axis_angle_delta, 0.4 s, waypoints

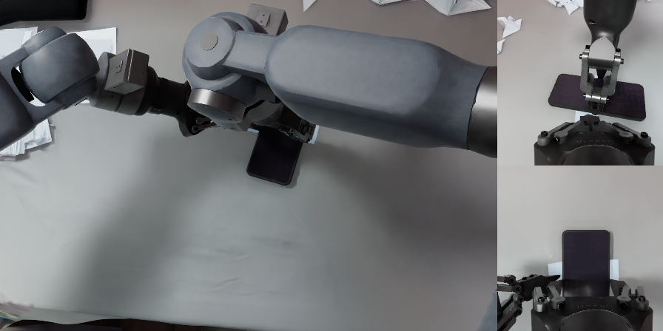R 398 -19 11, 0 1 -100, -25 -97 -1, 70. L 417 24 9, -4 -71 -70, -100 6 -1, 0. Camera 172 -190 852, 20 25 -95, 7 -97 -24

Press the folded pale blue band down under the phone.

right position: -0.1 -0.2 -0.3; rotation: -0.53 -0.78 -0.34 0.2; gripper: 2.9
left position: 0.0 0.0 0.0; rotation: 0.72 0.65 0.24 0.1
